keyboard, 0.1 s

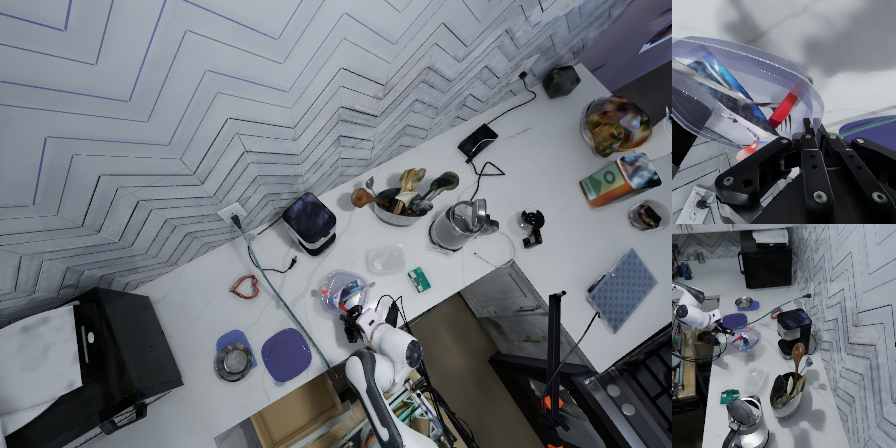R 31 1222 40, -52 80 30, -17 25 -95, 6. Camera 1348, 0 95 30, 100 0 0

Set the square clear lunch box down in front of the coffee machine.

> f10 x6
